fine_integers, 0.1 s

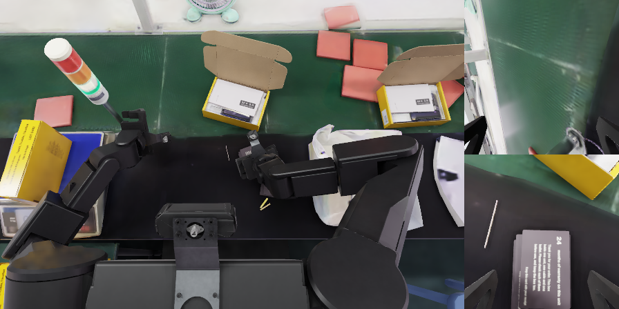R 353 -110 45, 53 22 -82, 37 -93 -1, 81. L 448 237 97, 77 0 -63, -63 -1 -77, 99. Camera 56 -46 892, 34 0 -94, -1 -100 -1
35279,-10974,4481,-28352,-5394,-8882,8138,44762,23661,9727,-17011,16847,-8037,9940

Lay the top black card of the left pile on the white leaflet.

35091,-11299,3061,-28507,-5308,-8752,7235,44762,23661,9727,-17011,16847,-8037,9940
